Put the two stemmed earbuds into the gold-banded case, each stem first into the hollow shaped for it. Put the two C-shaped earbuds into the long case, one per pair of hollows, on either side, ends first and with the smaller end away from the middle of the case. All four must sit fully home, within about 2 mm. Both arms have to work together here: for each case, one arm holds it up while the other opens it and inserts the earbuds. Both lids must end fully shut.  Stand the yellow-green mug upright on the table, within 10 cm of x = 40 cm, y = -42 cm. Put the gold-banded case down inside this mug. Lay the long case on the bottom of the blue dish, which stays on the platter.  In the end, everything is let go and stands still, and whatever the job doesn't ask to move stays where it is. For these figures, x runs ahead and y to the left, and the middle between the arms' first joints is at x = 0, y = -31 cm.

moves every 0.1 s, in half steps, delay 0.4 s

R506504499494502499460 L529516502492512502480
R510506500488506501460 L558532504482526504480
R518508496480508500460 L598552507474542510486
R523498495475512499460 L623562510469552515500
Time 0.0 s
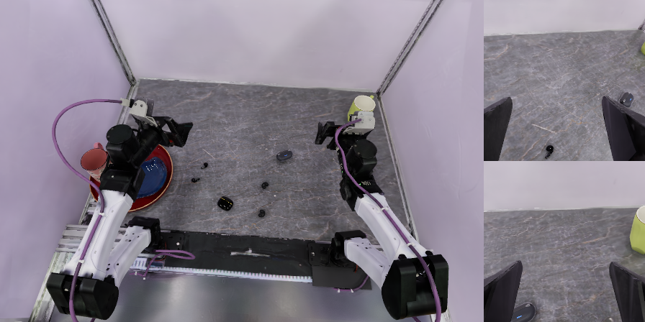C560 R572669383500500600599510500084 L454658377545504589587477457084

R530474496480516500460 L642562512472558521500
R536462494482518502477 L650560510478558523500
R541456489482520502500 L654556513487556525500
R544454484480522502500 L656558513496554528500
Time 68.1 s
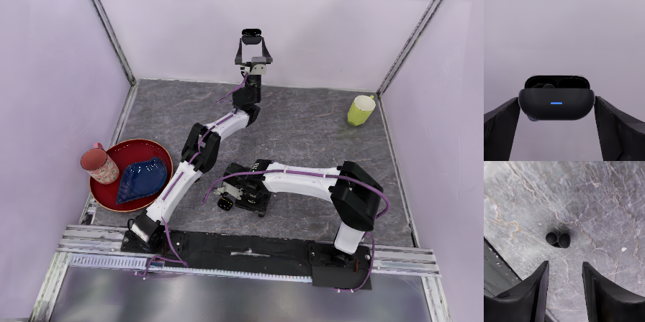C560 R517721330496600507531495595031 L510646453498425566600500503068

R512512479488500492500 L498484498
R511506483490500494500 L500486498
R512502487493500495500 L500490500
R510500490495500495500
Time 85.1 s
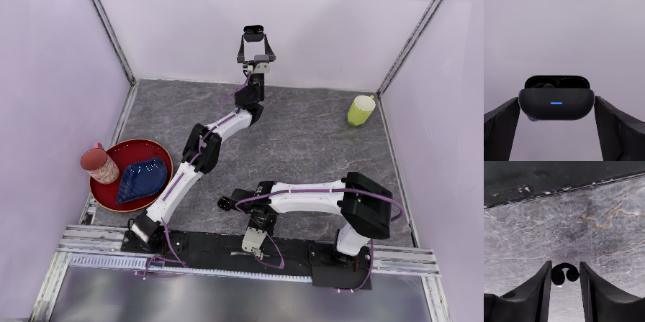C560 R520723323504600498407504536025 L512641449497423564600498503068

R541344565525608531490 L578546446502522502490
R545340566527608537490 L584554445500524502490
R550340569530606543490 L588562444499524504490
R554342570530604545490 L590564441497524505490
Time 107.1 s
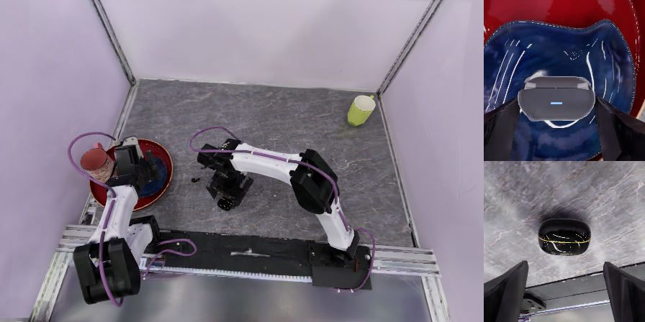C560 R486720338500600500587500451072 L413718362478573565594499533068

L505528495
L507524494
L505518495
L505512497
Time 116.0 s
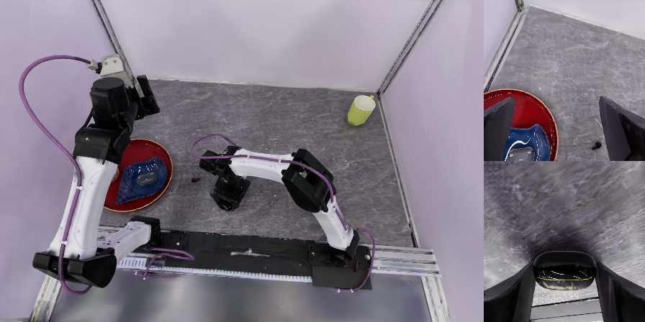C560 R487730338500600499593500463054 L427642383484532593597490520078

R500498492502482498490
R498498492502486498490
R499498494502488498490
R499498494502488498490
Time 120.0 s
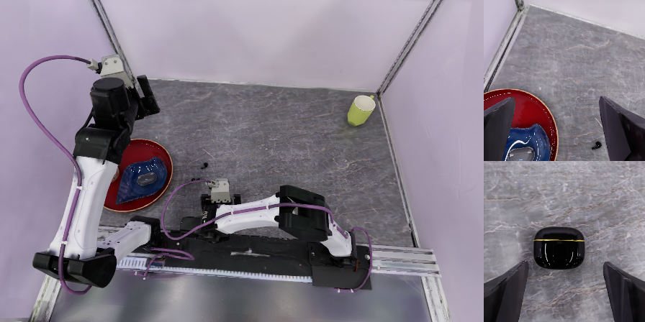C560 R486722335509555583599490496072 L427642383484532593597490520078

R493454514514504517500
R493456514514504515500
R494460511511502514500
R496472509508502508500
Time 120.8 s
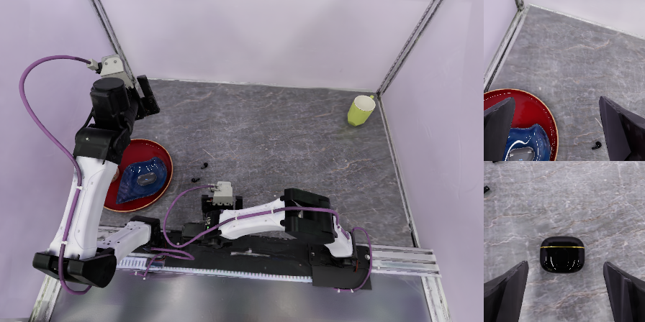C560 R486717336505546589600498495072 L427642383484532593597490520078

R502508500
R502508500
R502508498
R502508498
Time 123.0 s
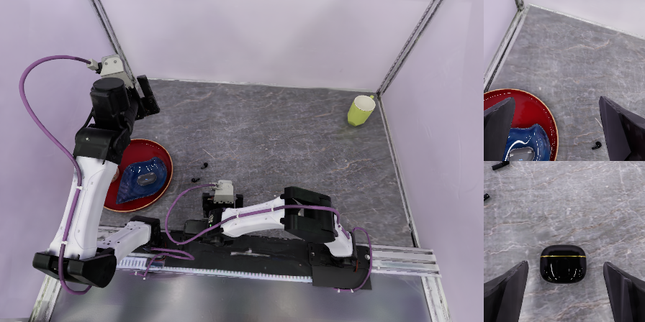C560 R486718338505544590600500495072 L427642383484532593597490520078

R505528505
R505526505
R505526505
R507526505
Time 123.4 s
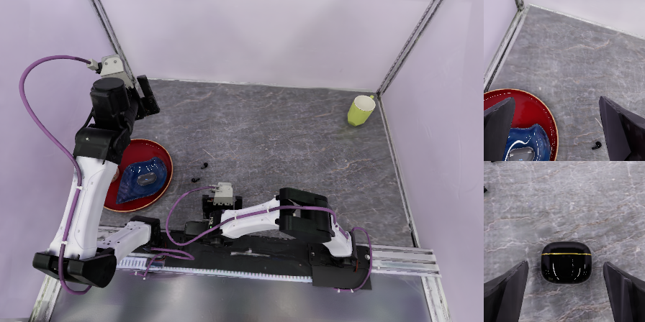C560 R485722338504544590600500495072 L427642383484532593597490520078

R507526505
R507520505
R507516505
R507512505
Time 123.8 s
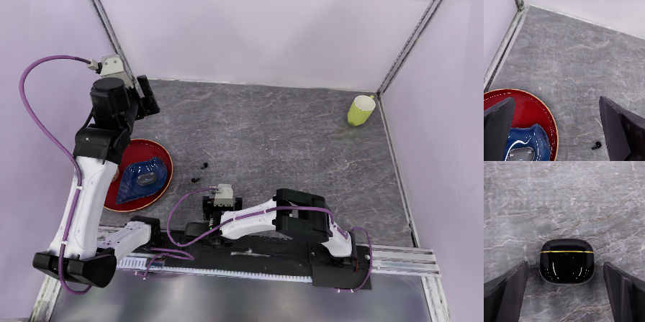C560 R485725338504544590600501495072 L427642383484532593597490520078

R508510507
R507510505
R505508505
R505508505
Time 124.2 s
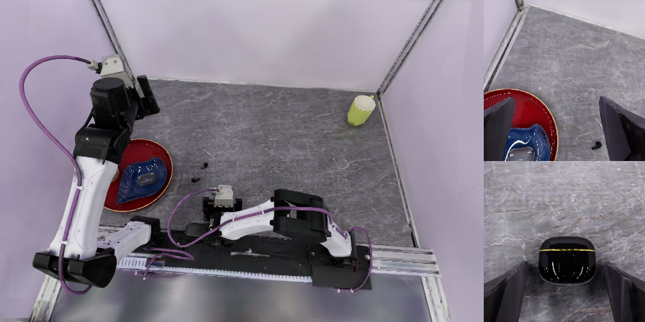C560 R485726338504544590600501495072 L427642383484532593597490520078

R505508503
R504508501
R504508499
R504508499
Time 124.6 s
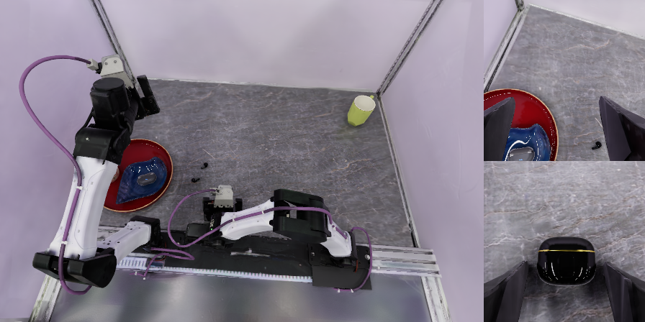C560 R485727339504543590600500496072 L427642383484532593597490520078

R504508499496500501460 L500500500500500500460
R504506499496500501460 L500500500500500500460
R503508497496500501460 L500500500500500500460
R501508496494500501460 L500500500500500500460
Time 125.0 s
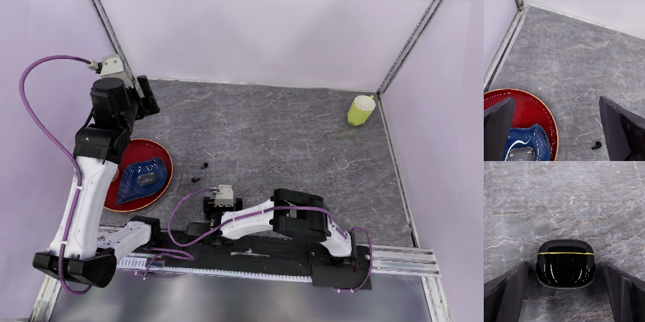C560 R485727339504543590600500495072 L427642383484532593597490520078

R501508496494500501460 L500500500500500500465
R503508495494500501460 L500500500500500500484
R501508496
R503506495
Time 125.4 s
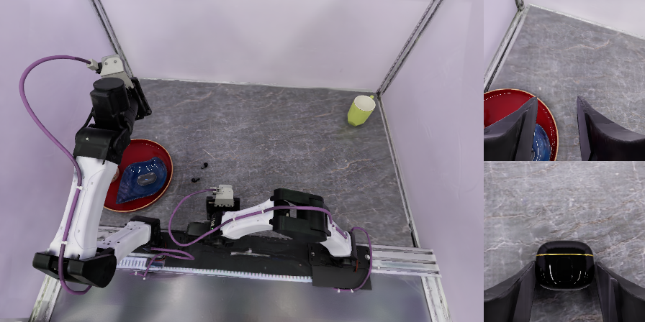C560 R485727340504542591600500495054 L427642383484532593597490520025

R501508494494500501490
R507494494493500497490 L504502499498498498500
R513482493493500495490 L505502497495496497500
R501454496495498497490 L507504494493492495500
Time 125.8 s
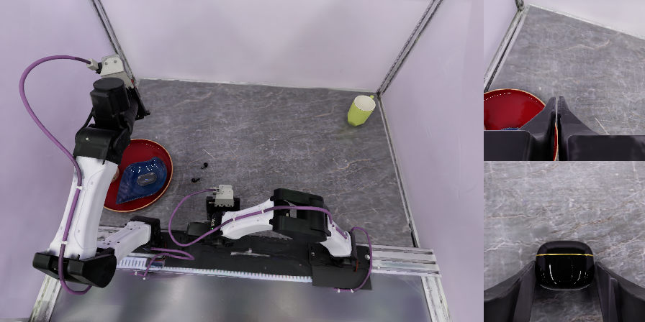C560 R485727340504542591600500496054 L427642383484532593597490520000

R487426499498494500490 L512504491489488494500
R457400520507490505490 L516496490489486494500
R425374539515488513490 L521494491489486494500
R390354567526486525490 L523494491489484496500
R374342587534488532490 L522494489489484496500
R369334604542490534490 L524492489489484498500
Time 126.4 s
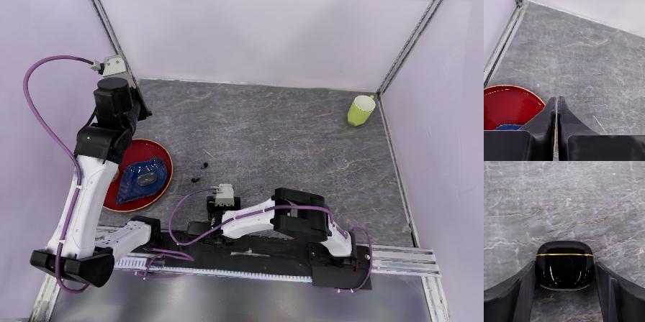C560 R486726340505543590600497496054 L429642382483534593597490521000

R368326617547492535490 L522490487492484500500
R374328624550494534490 L522490489492484502500
R382340624552494532490 L525494491490486502500
R398344621556492531490 L523496493491486504500
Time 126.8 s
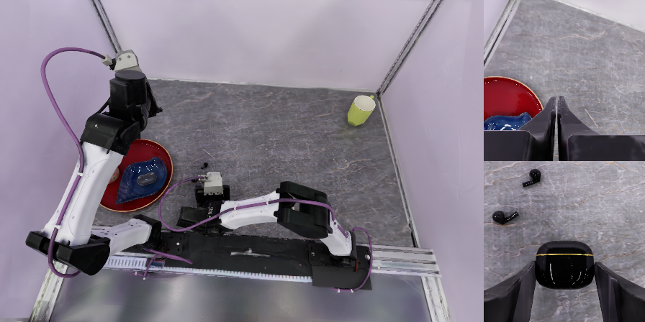C560 R474716348497539592600501503054 L436642383482539590596489524000

R407338617560488532490 L523498495489486506500
R420326604567482532490 L521502495487488507500
R431316595575478535490 L522504497487490507500
R451318576584476529490 L519512502485492507500
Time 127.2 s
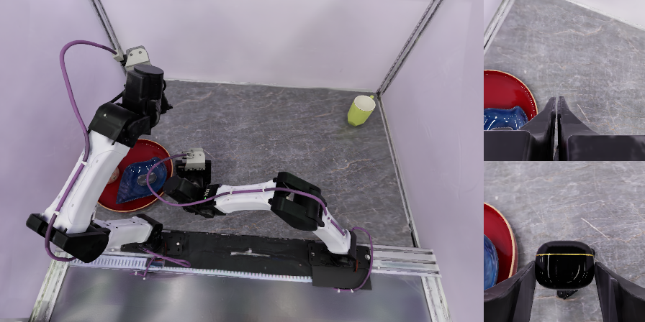C560 R457701368489520597599512509054 L442640383480542588596490527000

R464324561591476523490 L517516504483494508500
R483338543593480514490 L513524512479496505500
R492346528594482508490 L512530516476498501500
R501354516587488503490 L495538524473496498500
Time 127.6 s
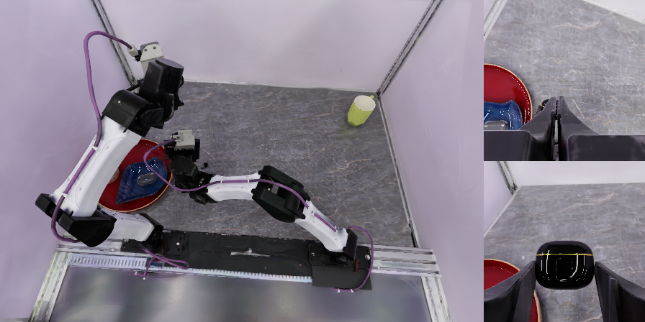C560 R447689386483494598597517518054 L449641384478546586596493528000

R508356507580492503490 L480544531470494494500
R512364497567496506490 L470538531474492495500
R512372491555498508490 L477528524480494494500
R508394482539496510490 L489514506487498497500
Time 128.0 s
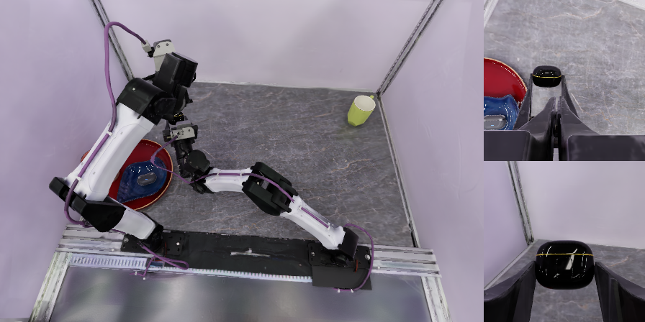C560 R444680397476465591595511529054 L453643387477552582596497529000

R503414477529496510490 L495504497491500498500
R500434473520494508490 L494498491
R498440474516494509490 L494498491
R499442476515494511490 L492500492
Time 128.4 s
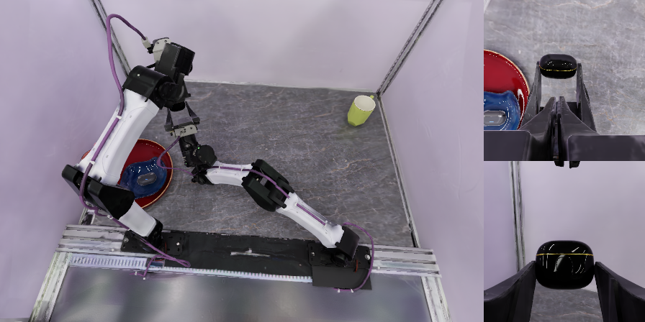C560 R446669403474442578595499531054 L450650394475561575594498533000

R499444478515496511490 L492500493
R500446480512496510490 L492500493
R500458482510496508490 L495502495
R497482486505498503490 L497504497
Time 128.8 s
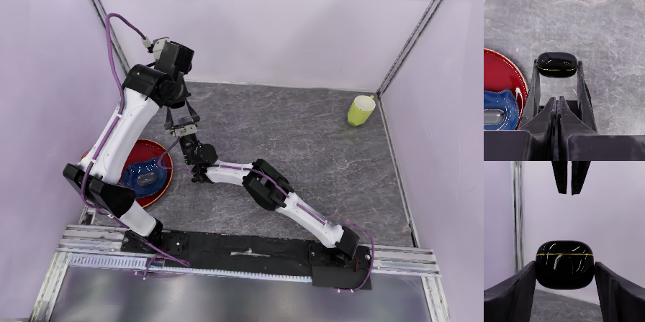C560 R447666403474438574595497532054 L450650394476563574595498533000

R496492493
R497494497
R500494498
R500496498
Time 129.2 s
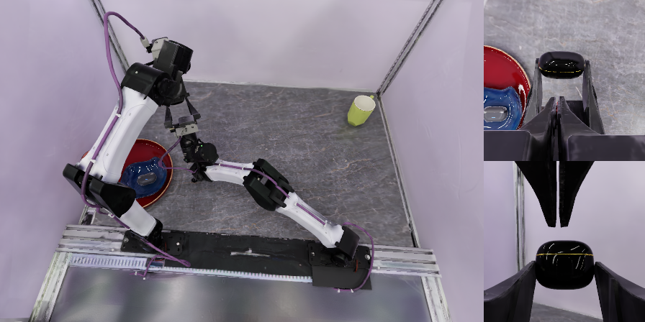C560 R447660401476433570595499533054 L449650394475564573594499533000

hold
hold
hold
L500514518502502500500
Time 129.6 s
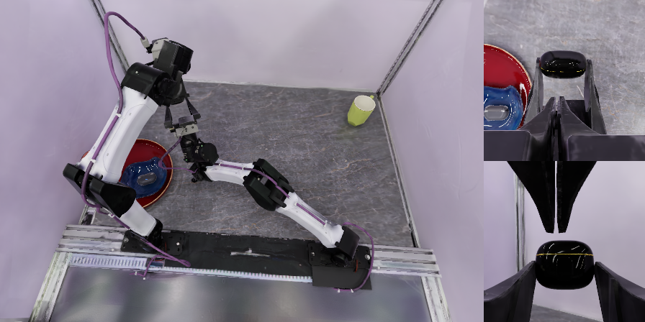C560 R447659401476432569595499532054 L449650393475564572594499533000

L499528535
L499530535502504500500
L501530534502506502500
L503524534502508502500
L501518533502506502500
L499516531502506502500
L499514525501506504500
L502514520501506504500
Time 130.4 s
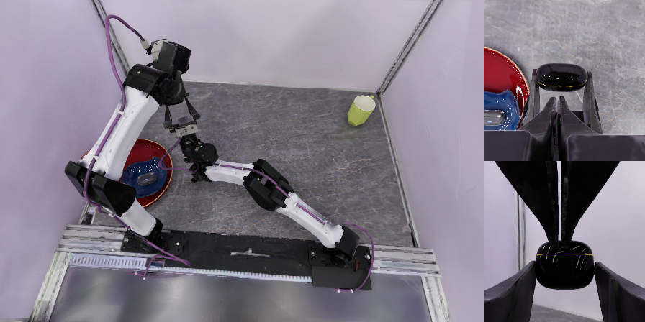C560 R447659401476432569594499533054 L448654397475564572594498534000

L501510516499506504500
L501508516501504504500
R500496500 L500508516
R502494500 L500504516
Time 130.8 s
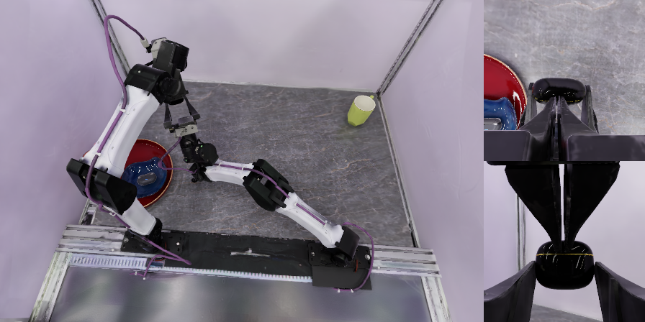C560 R447659401476432569595499533054 L447655401476564573594497534000

R502492498 L500500518
R502492498 L500500518
R503490497 L500498520
R503490495 L501498522
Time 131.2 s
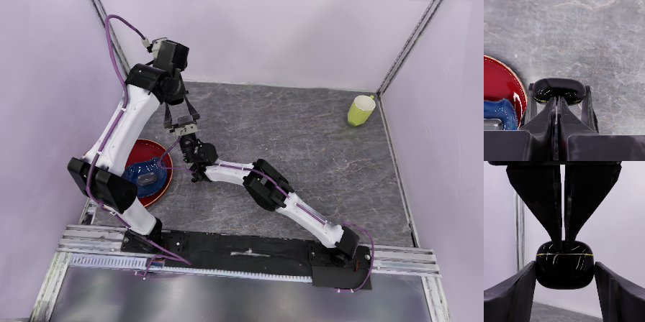C560 R447660401476433570595499532054 L447656401476564573594497533000

R503490497 L499498525
R503490497 L498500527
R503490495 L498500529
R503490495 L498502529
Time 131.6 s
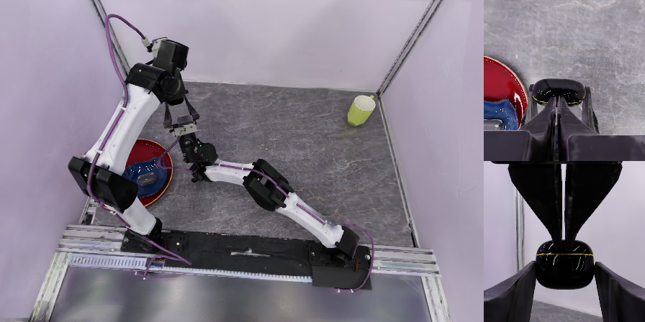C560 R447661402475434571595499532054 L447656402476564573594498533000

R503490495 L501506522
R503490495 L503508514497506503500
R503492497 L503512505495506503500
R502494498 L504514501495506503500
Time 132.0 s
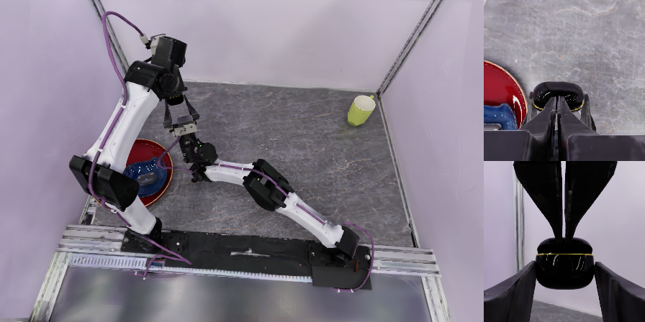C560 R447661402475434571595499532054 L446654404476563574594497534000

L502510500495506505500
R497506505 L500506498497506505500
R497506505 L500506498497504505500
R497506505 L500506500
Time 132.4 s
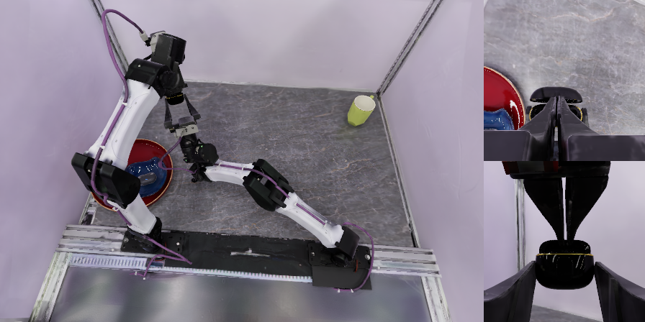C560 R448659401476431569595500533054 L446654407476563574594496534000

R497506505 L500506500
R497506505 L500504500
R497506505 L500504500
R497506505 L500504500
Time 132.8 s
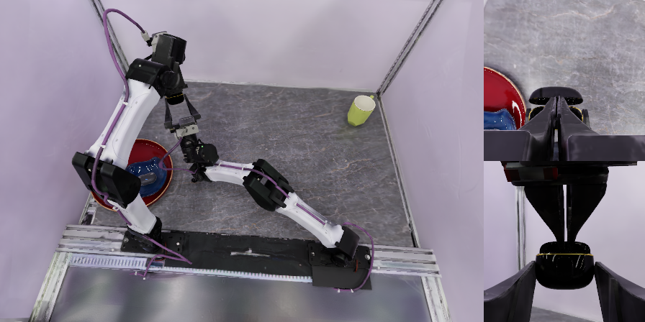C560 R448659400476431568594500533054 L446655407477563574595497532000

R497506505
R497504505
R499502504
hold
